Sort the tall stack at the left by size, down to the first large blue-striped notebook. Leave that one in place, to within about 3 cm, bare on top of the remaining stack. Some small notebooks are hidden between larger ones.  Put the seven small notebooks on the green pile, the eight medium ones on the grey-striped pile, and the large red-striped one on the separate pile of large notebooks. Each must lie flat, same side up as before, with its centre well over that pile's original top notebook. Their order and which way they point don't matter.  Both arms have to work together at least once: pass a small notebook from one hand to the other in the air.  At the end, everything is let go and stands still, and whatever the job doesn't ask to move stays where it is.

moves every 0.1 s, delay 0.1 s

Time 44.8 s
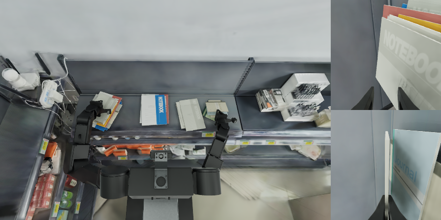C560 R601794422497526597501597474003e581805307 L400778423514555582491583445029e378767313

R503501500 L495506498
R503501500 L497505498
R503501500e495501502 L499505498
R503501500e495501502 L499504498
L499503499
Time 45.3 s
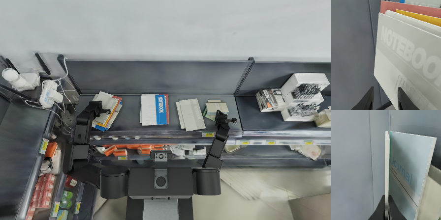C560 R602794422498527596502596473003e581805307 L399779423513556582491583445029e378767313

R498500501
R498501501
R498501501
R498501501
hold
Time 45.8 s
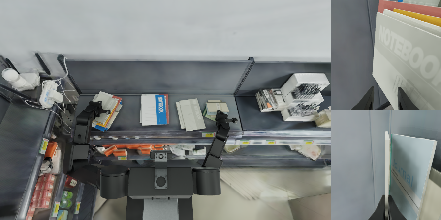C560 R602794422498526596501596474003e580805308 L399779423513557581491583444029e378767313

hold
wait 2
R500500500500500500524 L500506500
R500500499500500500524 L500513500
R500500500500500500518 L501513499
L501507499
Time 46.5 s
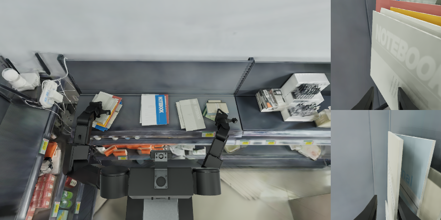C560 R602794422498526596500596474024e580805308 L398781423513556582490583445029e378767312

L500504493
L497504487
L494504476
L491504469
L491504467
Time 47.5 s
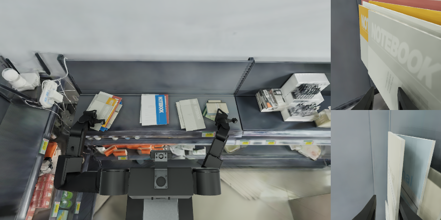C560 R602794422498526596500596474026e580805308 L392782406512555582490583446029e373765295

L504499497
L504494497
R500498500497500500500 L503487494500500498500
R500496501493500500500 L501480492503500498500
R500487501488499499500 L497483477509501498500
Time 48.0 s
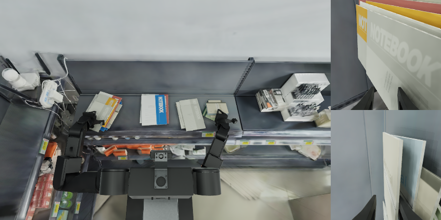C560 R602796422499531595498595469026e581804309 L392781404513557581492582443029e372764291

R500479501483498497500 L493488463513501498500
R504479494486499495500 L491499453514501498500
R505481487491499495500 L491496455519501497500
R502489475494499497500 L492498458522499495500
R503489470497499497500 L492503461522498493500
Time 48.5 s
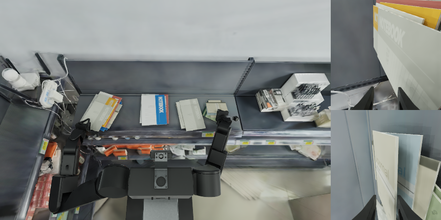C560 R601793419497555584497584445026e589798316 L386777387516533593492595468029e376767267

R504490472499499497500 L494507470519499493500
R505490479500500497500 L490512477516497495500
R505491489501500497500 L489525487511497496500
R505494494502500497500 L491537492506496496500
R505499495 L497529505502497496500
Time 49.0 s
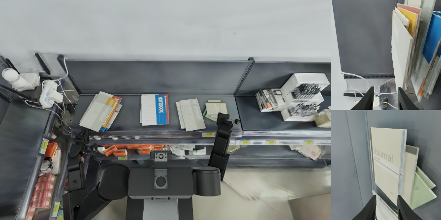C560 R600790411497556583499583444026e592798312 L385781375518502598496600499029e391779252

R504499494 L504515515501498496500
R503499495 L507496524503500498500
R504499495 L508491525503500499500
R505499496 L507493522
R504498498 L506492520
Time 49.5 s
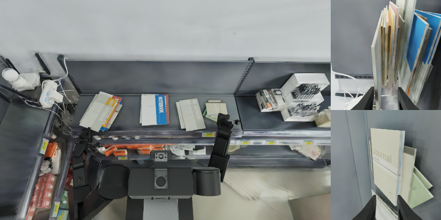C560 R601790410498556583500583444026e593799311 L387788381517501599499600499029e394784257

R502498499 L502492514
L501492508
L499494504
L500494504
L500494504
L500494504
L500495504
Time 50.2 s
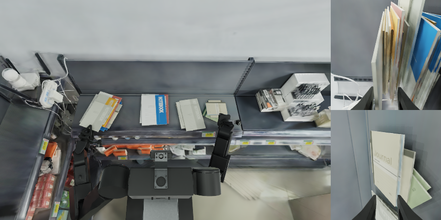C560 R602789410499556583501583444026e593798311 L388787384517501599500600499029e393785260

L500497502
hold
hold
hold
L500499501500500500471
L500499501500500500471
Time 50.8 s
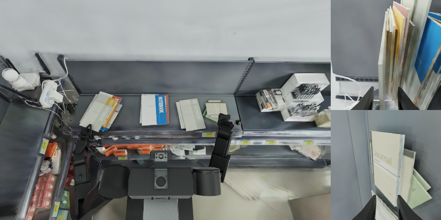C560 R602789410499556583501583444026e593798311 L388786385517500599500600500023e393785261

L500499500500500500485
hold
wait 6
L500493498502500499498
L499486497503500499498
L509481492503501499498
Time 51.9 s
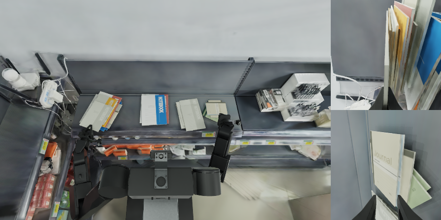C560 R602789410499556583501583444026e593798311 L388786385516499599500600501003e393785261

L520475487504501500498
L542477482503504501498
L557483479502505500498
L570488478501507500498
L577493480500508499498
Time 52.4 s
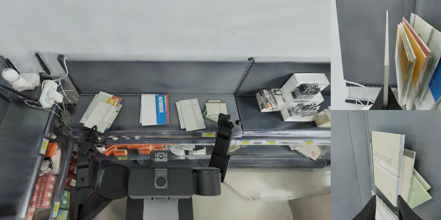C560 R602789410499556583501583444026e593798311 L402778379518499598499600502003e394784256

L578492488501508499498
L577492495502509498498
L576494504502509497498
L574491512503508498498
L574489515504509497498
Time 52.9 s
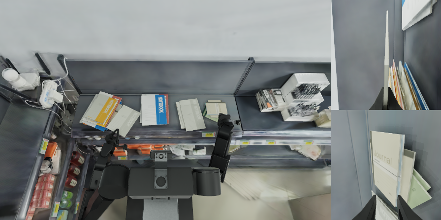C560 R602789410499556583501583444026e593798311 L436781378529504596497600497003e400790259

L574491514503509497498
L572493514502508497498
L573491514503509497498
L572493515503508497498
L571496516501508498498
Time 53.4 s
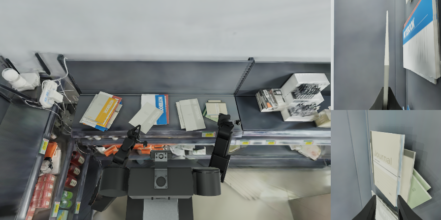C560 R602789410499556583501583444026e593798311 L470780385541502591497600499003e411801279

L570502516499508498498
L568500516500508499498
L566501516499508499498
L564501516498508500498
L562501515497507501498
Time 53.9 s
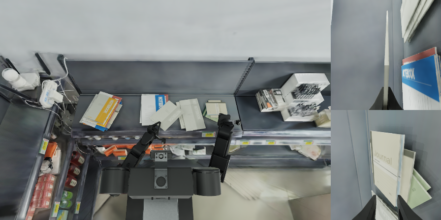C560 R602789410499556583501583444026e593798311 L502783392553506585496600496003e427807300

L561500514498508501498
L560500514498508501498
L558502514497507502498
L550505512497506502498
L542508509497506502498
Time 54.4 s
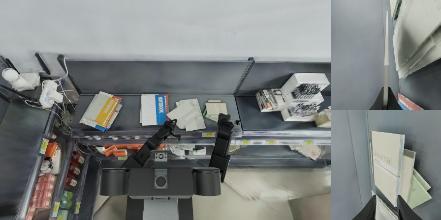C560 R602789410499556583501583444026e593798311 L528787398562514577491599490003e442806316

L525512506497504502498
L514512504498502501498e502495513
L508503502e499496509
L506497502
L500497503
